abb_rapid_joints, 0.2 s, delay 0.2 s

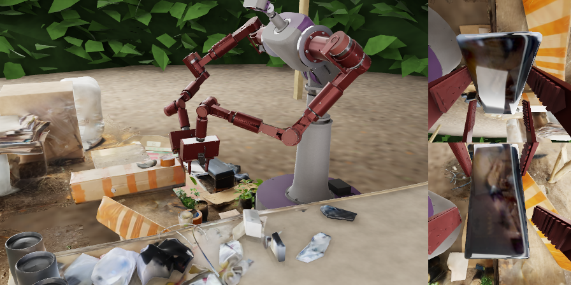R joints 7 72 13 -67 87 51 -55, 494 -7 313, 0 61 -80, 100 0 0, 92. L joints 7 102 -52 -68 -25 94 -133, 493 69 315, 0 -24 -97, 100 1 0, 70. Camera 997 1680 1058, -32 -88 -34, -94 34 0
T_ROB_R: MoveAbsJ [7.2,72.3,13.5,-66.8,86.7,50.9,-55.4], vmax, fine, tool0;
T_ROB_R: g_MoveTo 92.0;
T_ROB_L: MoveAbsJ [6.8,102.1,-51.7,-67.6,-25.1,94.0,-133.3], vmax, fine, tool0;
T_ROB_L: g_MoveTo 69.8;

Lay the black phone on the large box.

T_ROB_R: MoveAbsJ [7.2,72.3,13.6,-66.6,86.9,51.2,-56.1], vmax, fine, tool0;
T_ROB_R: g_MoveTo 83.3;
T_ROB_L: MoveAbsJ [6.9,102.3,-51.7,-67.8,-25.1,94.0,-133.4], vmax, fine, tool0;
T_ROB_L: g_MoveTo 59.2;
